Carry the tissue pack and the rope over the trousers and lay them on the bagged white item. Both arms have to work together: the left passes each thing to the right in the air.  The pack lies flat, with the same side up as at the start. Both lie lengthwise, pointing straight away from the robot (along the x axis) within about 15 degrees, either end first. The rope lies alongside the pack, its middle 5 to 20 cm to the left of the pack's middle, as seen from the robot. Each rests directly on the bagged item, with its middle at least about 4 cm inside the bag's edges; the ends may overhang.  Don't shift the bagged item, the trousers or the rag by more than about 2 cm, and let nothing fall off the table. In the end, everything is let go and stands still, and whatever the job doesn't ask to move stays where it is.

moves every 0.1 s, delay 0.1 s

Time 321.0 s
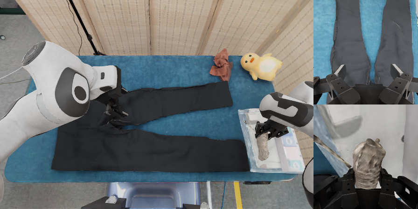C568 R632708292492594467597500477038e587569238 L474649312542591503508499400085e436546201

hold
hold
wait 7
R498499499
R498499499500500501534
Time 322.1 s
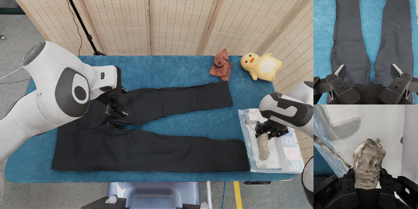C568 R632708292492594467597500477038e587569238 L474649312542591503508499400085e436545201

R499499499500500501534
R499499499500500500534
R499499500500500500526
R499499501500500500514
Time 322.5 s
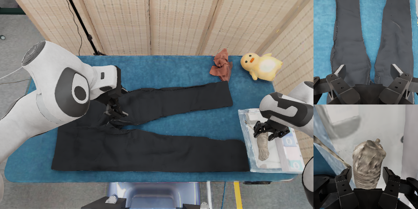C568 R632708292492594466597500477070e587569238 L474649312542591503508499400085e436545201

hold
hold
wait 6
R500492502
R501485505
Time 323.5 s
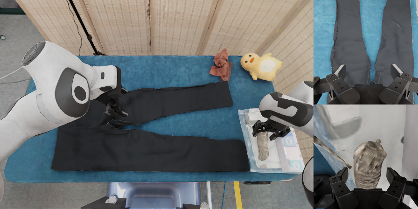C568 R632708292492594466597501477072e587569238 L474649312542591503508500400085e436545201

R502472509
R502462513
R502453516501500500513
R502447518501500500513
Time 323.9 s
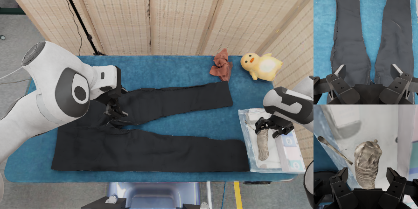C568 R633699295491594466597501477073e586567236 L474649312542591503508500400085e436545201

R502449517501500500511
R502453516
R501462513
R500469511
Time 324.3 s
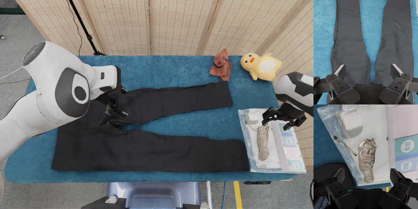C568 R634685299491594467597501477085e584564233 L474649312542591503508500400085e436545201

R500478509
R499483508
R498491505
R498496503
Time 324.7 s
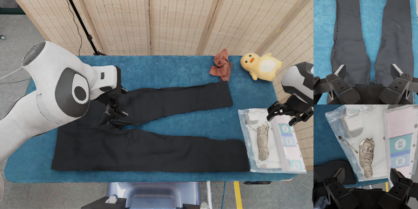C568 R635678302491594467597501477085e584563232 L474649312542591503508500400085e436545201

R497499502
R497500501
R497500501
R497500501
R497500501
R498500501
hold
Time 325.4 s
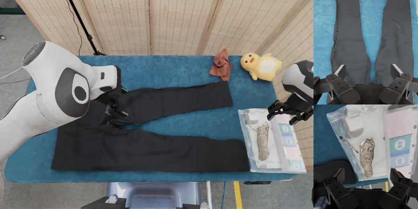C568 R635677303491594467597501477085e584563232 L474649312542591503508500400085e436545201

hold
hold
hold
hold
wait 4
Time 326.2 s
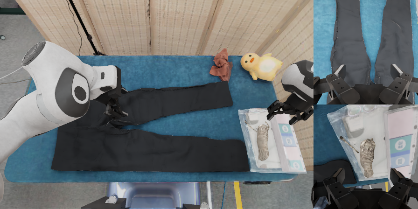C568 R635677302491594466597501477085e584563232 L474649312542591503508500400085e436545201

hold
hold
hold
hold
